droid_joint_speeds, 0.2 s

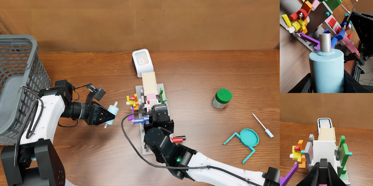R joints 55 81 37 16 46 19, 312 -17 191, 95 10 -30, 11 -99 2, 10. L joints 10 98 71 -70 57 47, 302 154 180, 6 -83 -55, -59 -47 65, 38. Camera 20 36 866, 48 0 -88, -2 -100 -1

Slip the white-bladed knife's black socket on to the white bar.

[0.03, 0.02, -0.05, 0.05, 0.03, 0.03, 1.00, 0.00, 0.00, 0.00, 0.00, 0.00, 0.00, 0.72]
